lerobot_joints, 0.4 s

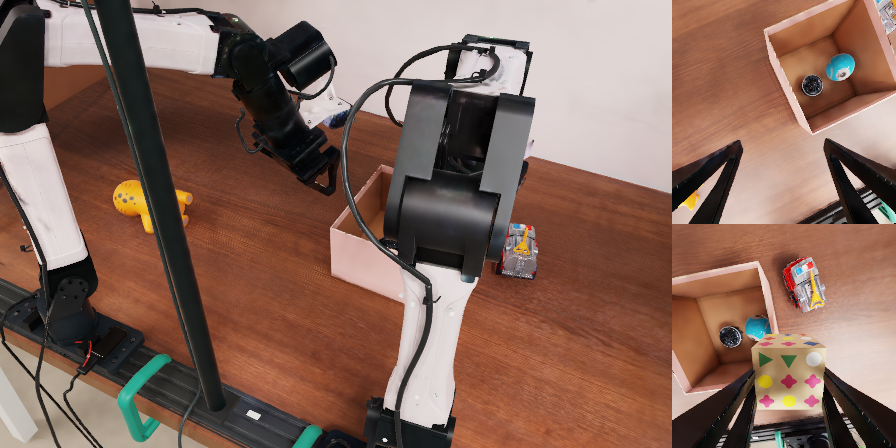R joints 9 96 83 -67 5 18, 342 -206 171, 20 -6 -98, -16 -99 2, 55. L joints -35 92 75 -50 -1 -9, 312 39 168, 33 -21 -92, -42 -91 6, 85. Camera -318 -332 717, 66 35 -66, 46 -89 0
{"right_j1.pos": 9.4, "right_j2.pos": 96.5, "right_j3.pos": 83.2, "right_j4.pos": -67.0, "right_j5.pos": 5.2, "right_j6.pos": 18.4, "right_grip.pos": 55, "left_j1.pos": -34.5, "left_j2.pos": 91.8, "left_j3.pos": 75.1, "left_j4.pos": -50.3, "left_j5.pos": -0.7, "left_j6.pos": -9.5, "left_grip.pos": 85}

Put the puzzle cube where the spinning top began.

{"right_j1.pos": 1.0, "right_j2.pos": 87.0, "right_j3.pos": 75.7, "right_j4.pos": -66.2, "right_j5.pos": 3.5, "right_j6.pos": 11.5, "right_grip.pos": 15, "left_j1.pos": -36.3, "left_j2.pos": 100.2, "left_j3.pos": 83.3, "left_j4.pos": -48.8, "left_j5.pos": 5.6, "left_j6.pos": -0.8, "left_grip.pos": 85}
